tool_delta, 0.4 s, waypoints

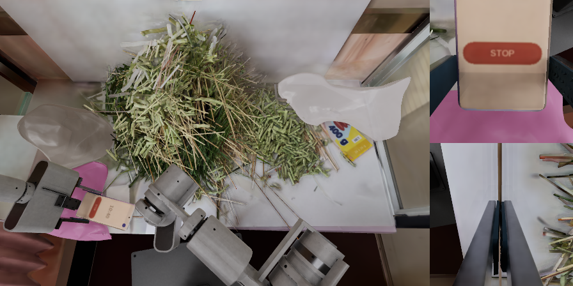R -137 741 24, 0 100 -1, 3 1 100, 1. L -393 664 55, 28 96 -8, -25 -1 -97, 76. Base. Camera 776, -3 94 35, 100 3 0

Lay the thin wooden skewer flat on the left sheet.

R498501518501501501499 L500500500501500499488 B500500500
